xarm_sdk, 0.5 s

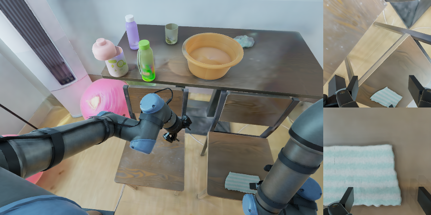R 239 -466 19, 13 0 -99, -8 -100 -1, 87. L 413 -57 237, 10 -41 -90, 63 -68 38, 71. Camera 74 -9 923, 58 8 -81, 9 -100 -4
right.set_servo_cartesian([238.7, -466.3, 19.1, -179.3, -7.3, -4.8])
right.set_gripper_position(846)
left.set_servo_cartesian([412.8, -57.1, 237.0, 157.3, 11.2, 38.5])
left.set_gripper_position(684)

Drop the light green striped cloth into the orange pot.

right.set_servo_cartesian([227.3, -483.9, 19.8, -179.9, -9.0, -4.7])
right.set_gripper_position(847)
left.set_servo_cartesian([412.9, -57.2, 237.1, 157.3, 11.2, 38.5])
left.set_gripper_position(680)
